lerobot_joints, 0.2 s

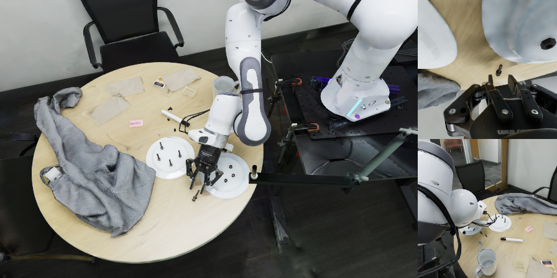R joints -47 86 36 -121 -34 203 -67, 529 167 35, 42 61 -67, -82 57 1, 36. Camera 546 524 925, -9 -53 -85, -99 16 0
{"j1.pos": -46.6, "j2.pos": 86.1, "j3.pos": 36.0, "j4.pos": -120.9, "j5.pos": -33.6, "j6.pos": 202.9, "j7.pos": -67.3, "grip.pos": 42}

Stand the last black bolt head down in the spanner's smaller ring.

{"j1.pos": -46.5, "j2.pos": 86.6, "j3.pos": 35.8, "j4.pos": -120.5, "j5.pos": -33.8, "j6.pos": 202.9, "j7.pos": -67.4, "grip.pos": 27}
